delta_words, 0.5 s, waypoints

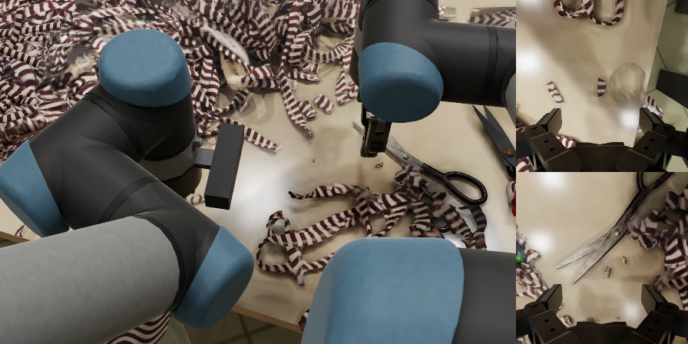R 150 712 515, 0 100 0, -3 0 -100, 85. L -98 710 367, 0 100 0, -16 0 -99, 85. Camera 768, 0 85 52, 100 0 0

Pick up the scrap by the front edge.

R right 4 down 10 near 4 ccw 2 close 61 L right 4 down 11 near 1 cw 2 close 57
